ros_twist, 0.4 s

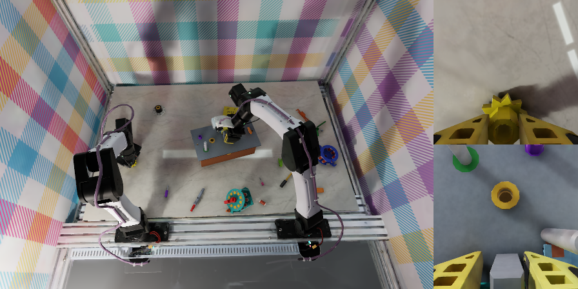R 355 -22 114, -13 49 -86, 97 23 -2, 32. L 296 392 28, 10 23 -97, 91 -41 0, 22. Camera -162 21 959, 49 -1 -87, -2 -100 -1

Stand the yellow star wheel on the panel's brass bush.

right_twist: {linear: {x: 0.011, y: -0.022, z: 0.051}, angular: {x: 0.00, y: 0.00, z: 0.00}}
right_gripper: {position: 0.033}
left_twist: {linear: {x: 0.057, y: -0.052, z: 0.092}, angular: {x: 0.00, y: -0.03, z: -0.26}}
left_gripper: {position: 0.000}
